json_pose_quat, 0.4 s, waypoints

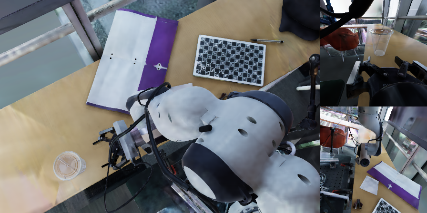R 454 363 46, 7 95 -31, 100 -8 0, 85. Camera 298 184 989, 22 -12 -97, -48 -88 0
{"arm": {"position": [0.454, 0.363, 0.046], "rotation": [0.399, -0.594, -0.550, -0.431], "gripper": 0.085}}

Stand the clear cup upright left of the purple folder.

{"arm": {"position": [0.469, 0.438, 0.043], "rotation": [0.400, -0.594, -0.550, -0.430]}}
